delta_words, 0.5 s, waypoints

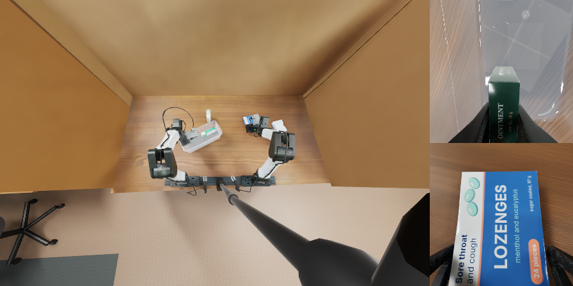R 306 903 460, -16 78 61, 97 1 24, 91. L -202 870 312, 15 98 15, 47 6 -88, 22. Camera 922, 0 95 32, 100 0 0

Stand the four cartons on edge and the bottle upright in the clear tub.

R tipaway 0 close 31 L left 2 down 2 near 2 tipleft 1 open 15
